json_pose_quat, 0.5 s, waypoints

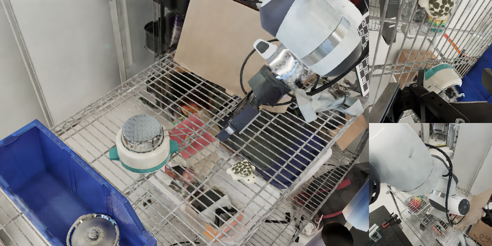R 648 42 91, 24 65 -72, -49 72 49, 77. Camera 293 483 718, 50 -46 -73, -68 -74 0
{"arm": {"position": [0.648, 0.042, 0.091], "rotation": [0.202, -0.198, 0.906, 0.317], "gripper": 0.077}}

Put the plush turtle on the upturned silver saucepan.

{"arm": {"position": [0.593, 0.034, 0.090], "rotation": [0.023, 0.016, 0.996, 0.083], "gripper": 0.082}}
